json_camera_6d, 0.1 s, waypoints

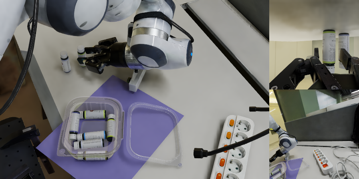R -154 -105 1136, -87 -3 50, -36 72 -59, 39. Camera 864, 0 -63 -78
{"arm": {"position": [-0.154, -0.105, 1.136], "rotation": [0.345, 0.688, 0.638, -0.361, 0.725, -0.587], "gripper": 0.039}}

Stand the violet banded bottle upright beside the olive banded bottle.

{"arm": {"position": [-0.145, -0.106, 1.128], "rotation": [0.342, 0.689, 0.639, -0.364, 0.724, -0.586], "gripper": 0.048}}
